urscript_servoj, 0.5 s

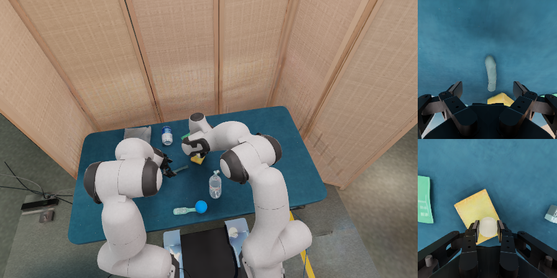R joints 13 35 9 -107 -7 140 38, 583 -7 58, -3 1 -100, -84 -55 2, 30. L joints -15 18 10 -136 -65 145 -99, 499 153 68, 10 -49 -87, 97 26 -4, 85. Camera -155 -14 1262, 57 -4 -82, -10 -99 -2
servoj([0.2313, 0.6072, 0.1644, -1.8753, -0.1175, 2.4518, 0.6651]) # right
rq_move(166) # right
servoj([-0.2657, 0.3165, 0.1820, -2.3678, -1.1296, 2.5228, -1.7197]) # left
rq_move(0) # left

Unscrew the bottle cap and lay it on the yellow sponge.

servoj([0.2456, 0.6427, 0.1471, -1.8330, -0.1345, 2.4660, 0.6827]) # right
rq_move(255) # right
servoj([-0.3085, 0.2995, 0.2035, -2.4007, -1.0712, 2.6387, -1.8205]) # left
